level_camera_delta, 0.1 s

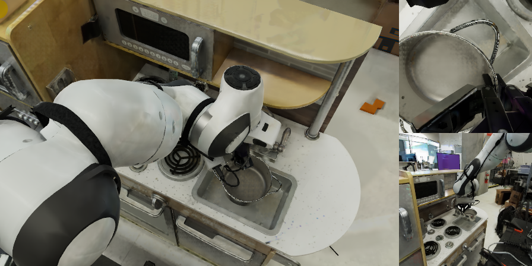R 99 871 446, 5 100 1, -33 1 94, 6. Camera 950, 0 86 52, 100 0 0

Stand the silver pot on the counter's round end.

R564501458497475498494
